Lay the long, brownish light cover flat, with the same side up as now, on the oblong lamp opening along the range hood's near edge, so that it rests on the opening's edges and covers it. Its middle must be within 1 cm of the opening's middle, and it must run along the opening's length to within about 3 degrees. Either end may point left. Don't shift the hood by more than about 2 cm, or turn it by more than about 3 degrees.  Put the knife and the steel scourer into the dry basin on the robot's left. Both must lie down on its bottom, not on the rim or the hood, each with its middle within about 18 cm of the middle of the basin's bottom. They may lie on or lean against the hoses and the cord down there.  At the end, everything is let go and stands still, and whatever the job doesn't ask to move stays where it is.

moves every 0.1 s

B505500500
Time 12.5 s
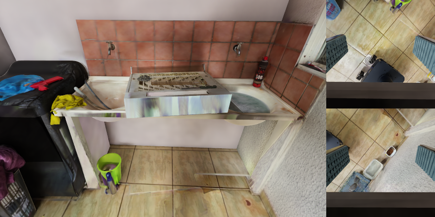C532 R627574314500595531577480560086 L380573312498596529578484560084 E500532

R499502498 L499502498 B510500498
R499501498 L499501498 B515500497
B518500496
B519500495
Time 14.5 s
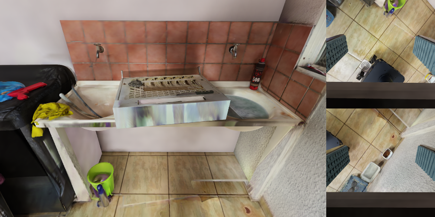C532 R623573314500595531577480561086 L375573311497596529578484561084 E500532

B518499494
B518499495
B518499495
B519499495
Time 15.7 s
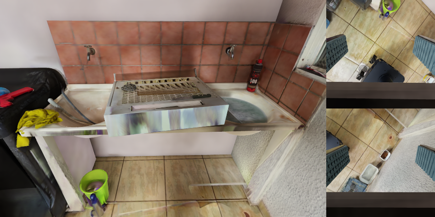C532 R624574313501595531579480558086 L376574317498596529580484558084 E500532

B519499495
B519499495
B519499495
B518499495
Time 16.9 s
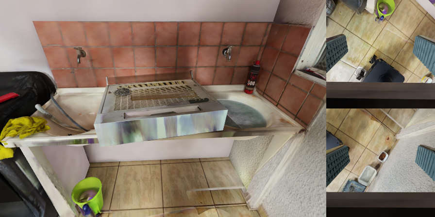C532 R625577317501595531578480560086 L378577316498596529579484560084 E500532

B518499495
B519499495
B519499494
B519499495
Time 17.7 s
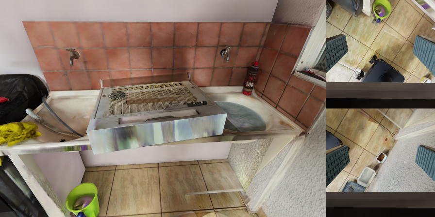C532 R625575312501595531578480560086 L377575312498596529579484559084 E500532

B518499495
B518499495
B519499495
B519498495
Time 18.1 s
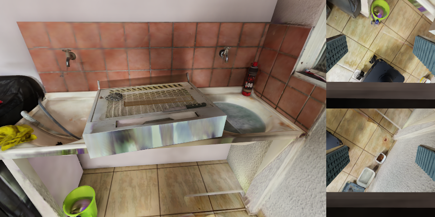C532 R624575314501595531578480559086 L377574315498596529579484559084 E500532

B519498495
B519499495
B519499495
B518499494
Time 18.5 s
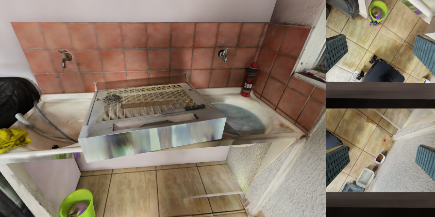C532 R624574312501595531578480559086 L377574312498596529579484559084 E500532

B518499494
B518499495
B519499495
B519499495
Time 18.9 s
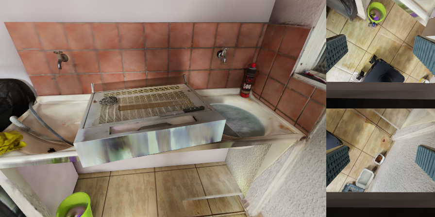C531 R623576313500595531576480561086 L376576307497596529577484561084 E500532

B519499495
B519499495
B519499495
B519499495
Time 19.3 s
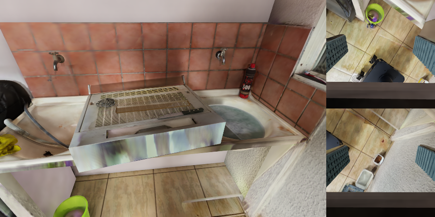C532 R625577313501595531578480560086 L378577312498596529579484560084 E500532

B519499495
B518499495
B518499495
B518499495
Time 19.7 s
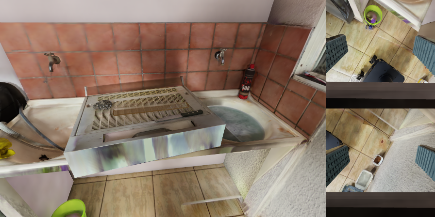C532 R625574315500595531577480561086 L378573311497596529578484561084 E500532

B519499495
B519499495
B519499495
B519499495
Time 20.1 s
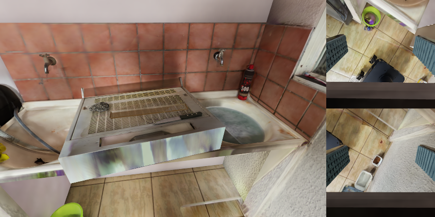C532 R627570311500595531577480560086 L380569309498596529578484560084 E500532

B518499495
B518499495
B518499495
B519499495
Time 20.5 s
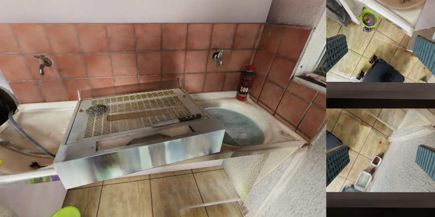C531 R625574313501595531578480560086 L377573313498596529579484559084 E500532

B519499495
B519499495
B519499495
B519499495
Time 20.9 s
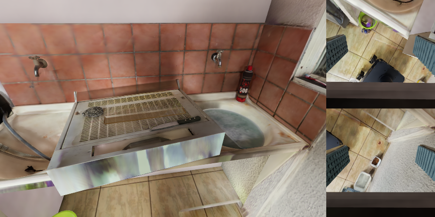C532 R624575316500595531577480560086 L377575314498596529578484560084 E500532

B519499495
B519499495
B518499495
B518499495
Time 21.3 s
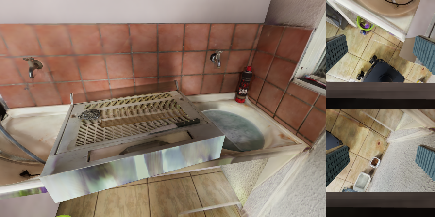C532 R626574312501595531578480559086 L378574313498596529579484559084 E500532

B518499495
B519499495
B519499495
B519499495
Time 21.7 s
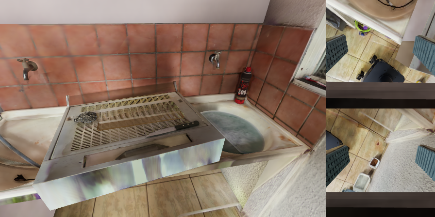C532 R624570316500595531577480560086 L377570314498596529578484560084 E500532

B519499495
B519499494
B519499494
B519499495
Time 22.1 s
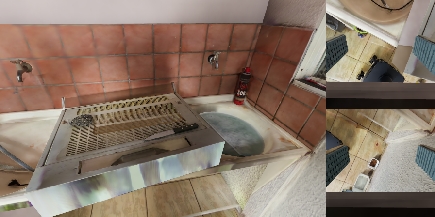C532 R624575313501595531578480559086 L376575314498596529579484559084 E500532

B518499495
B518499495
B518499495
B519499495
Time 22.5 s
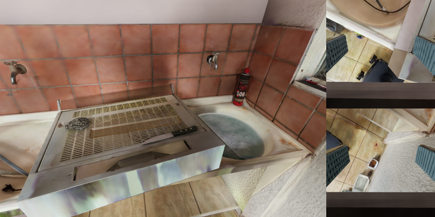C531 R629572316501595531578480560086 L381572315498596529579484560084 E500532

B519499495
B519499495
B519499495
B519499495
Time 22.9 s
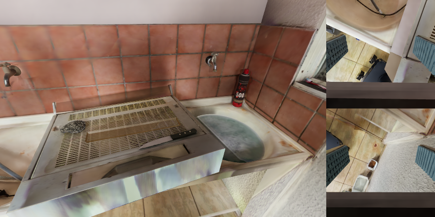C531 R628572316501595531578480559086 L380572318498596529579484559084 E500532

B519499495
B519499495
B519499495
B518499495
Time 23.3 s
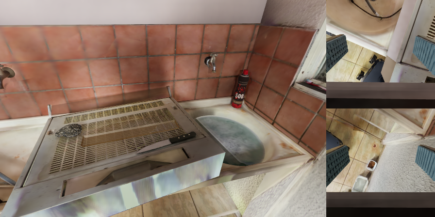C532 R626575314501595531578480560086 L378575312498596529578484560084 E500532

B518499495
B518499495
B519499495
B519499495
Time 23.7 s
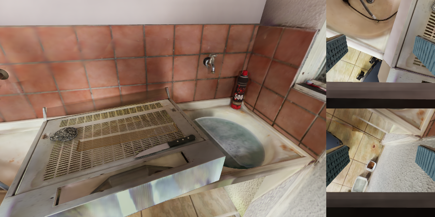C532 R627577314500595531577480560086 L380576311498596529578484560084 E500532

B519499495
B519499495
B519499495
B519499494
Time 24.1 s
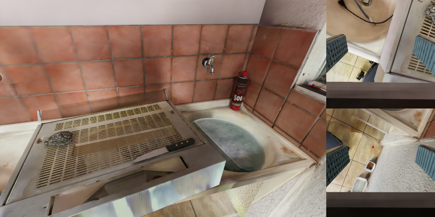C532 R626573315500595531578480560086 L378573313498596529578484560084 E500532

B519499495
B519499495
B518499495
B518499495
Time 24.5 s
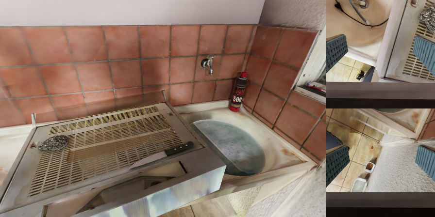C532 R623572315501595531578480560086 L376571314498596529579484560084 E500532

B518499495
B514499496
B509499497
hold
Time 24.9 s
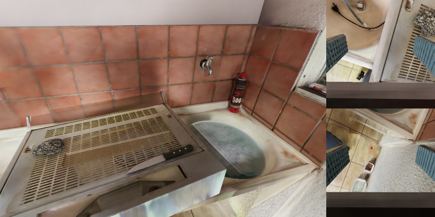C531 R626574314500595531578480560086 L378574313498596529578484560084 E500532

hold
hold
hold
E662574
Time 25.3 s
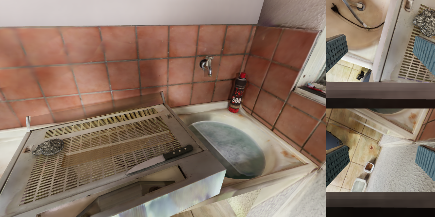C531 R626574314500595531577480560086 L378574312498596529578484560084 E504534

E662574
E619531
E548503
E509500
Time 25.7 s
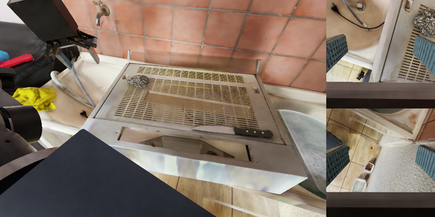C546 R648569233517595526598480509086 L438568365514596526598484508084 E532547

hold
hold
L502500501499499500500
L505500504498495499500
L509499508496490499500
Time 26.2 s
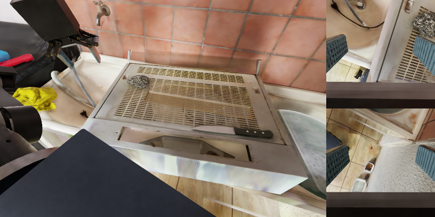C546 R648569233517595525598480509086 L439568366513596524597483515084 E532547

L514499512494487499500
L520501515493483499500
L525503517493480499500
L529506518492479500500
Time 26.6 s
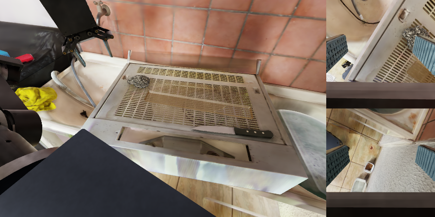C546 R648569233517595525598480509086 L448569373510598517589484543084 E532547

L533510517491477500500
L536514516491476501500
L538517514492477502500
L538520512493478502500
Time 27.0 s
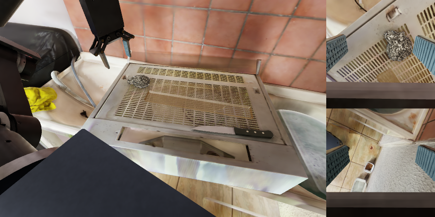C546 R648569233517595525598480509086 L464575379505600507567492573084 E532547

L536522509493479502500
L533522506494482502500
L528520503495485502500
L521515501496489502500
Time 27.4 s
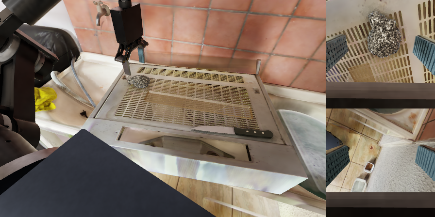C546 R648569233517595525598480509086 L476583381501600499546500589084 E532547

L512509501498494501500
L505504500
hold
hold
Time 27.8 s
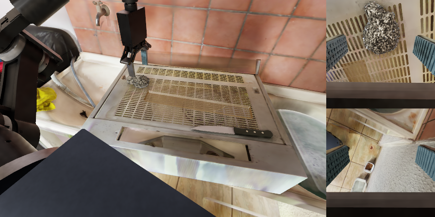C546 R648569233517595525598480509086 L479585381501600498543501590084 E532547

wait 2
L499506500
L498512500
L499509500
L499509500
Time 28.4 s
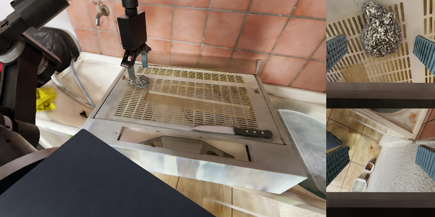C546 R648569233517595525598480509086 L478589381501600498543501590084 E532547

L499512500
L499509500
L500509500
L500512500
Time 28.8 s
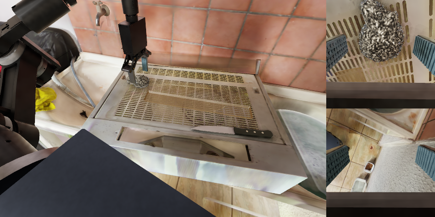C546 R648569233517595525598480509086 L478593381501600498543501590084 E532547

L499512500
L499511500
L500509500
L500508500
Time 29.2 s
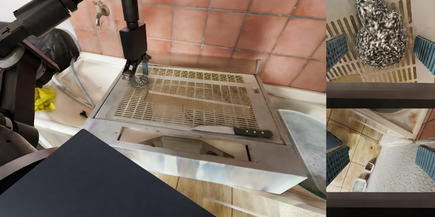C546 R648569233517595525598480509086 L478597381501600498543501590084 E532547

L500504500500500500495
L500501500500500500495
L500500500500499500495
L500500500500500500493
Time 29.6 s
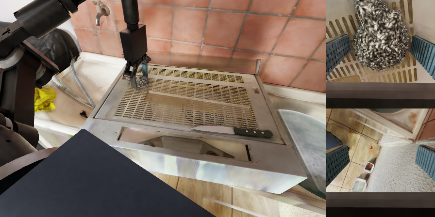C546 R648569233517595525598480509086 L478598381501600498542501591078 E532547

L500500500500500500493
L500500500500500500493
L500500500500500500493
L500500500500500500493
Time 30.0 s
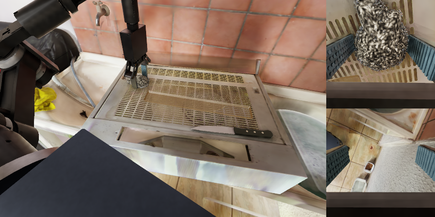C546 R648569233517595525598480509086 L478598381501600498542501591068 E532547

L500500500500500500495
L500500500500500500493
L500500500500500500493
L500500500500500500495
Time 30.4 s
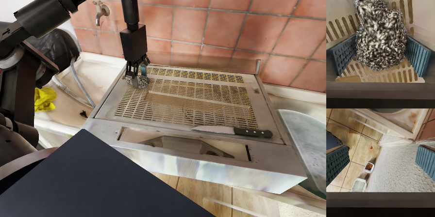C546 R648569233517595525598480509086 L478598381501600498542501591058 E532547

L500500500500500500493
L500499500500500500493
L500499500500500500495
L500500500500500500495
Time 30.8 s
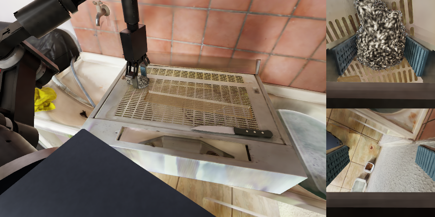C546 R648569233517595525598480509086 L478598381501600498543501591057 E532547

L500499500500500500507
L500497500
L500494500
L500492500
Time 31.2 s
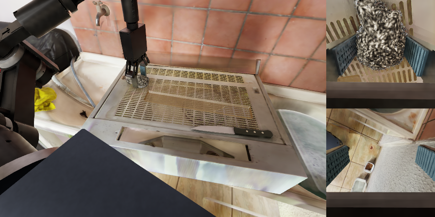C546 R648569233517595525598480509086 L478597382501600498542501591057 E532547

L500490500
L500488500
L500487500
L500488499
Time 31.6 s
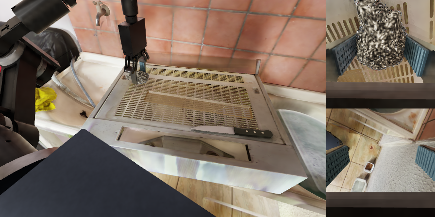C546 R648569233517595525598480509086 L478592382501600498542501591057 E532547

L500488499
L500487500
L501492500
L501498500
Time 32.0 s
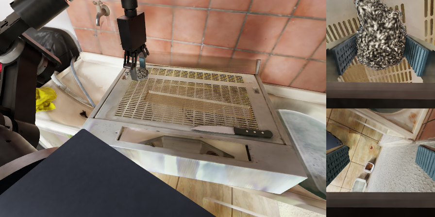C546 R648569233517595525598480509086 L478589381501600498542501591057 E532547

hold
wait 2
L495499504500497499500
L481497515501489497500
L462494527501479495500
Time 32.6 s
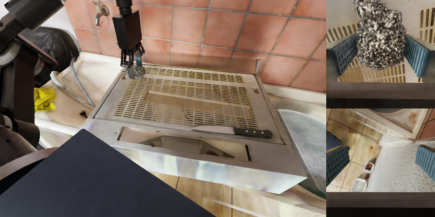C546 R648569233517595525598480509086 L473588385504600499532500595057 E532547

L444494535501471493500
L432497536500466491500
L427500531499464490500
L427504524499465490500
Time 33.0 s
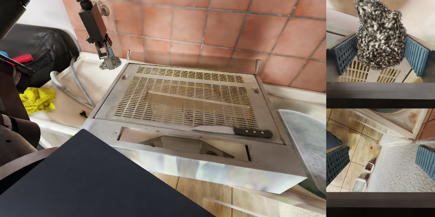C546 R648569233517595525598480509086 L445587399516599504482499598057 E532547

L434507516498469491500
L448507509498475492500
L468505504499485495500
L487502502500495498500
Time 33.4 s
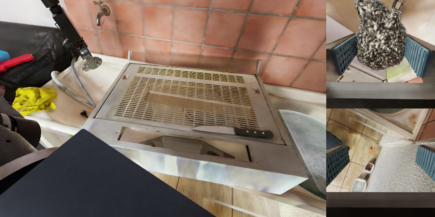C546 R648569233517595525598480509086 L426589403524597508453504588057 E532547

L497501501
L500500500
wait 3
L502505502
L506519508
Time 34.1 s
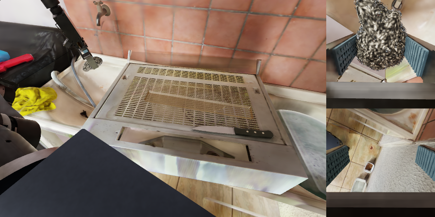C546 R648569233517595525598480509086 L427591405524597508453504588057 E532547

L511537513499501500500
L513554516
L513569517500501499500
L511580514
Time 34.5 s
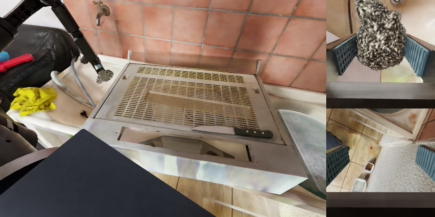C546 R648569233517595525598480509086 L433615412525596508455504589057 E532547

L507586508
L502588502
L496585496
L491576491499499501500
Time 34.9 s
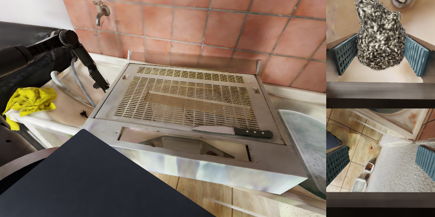C546 R648569233517595525598480509086 L433651413525596508455504589057 E532547

L488564489
L489548490500499501500
L492528493
L497510497
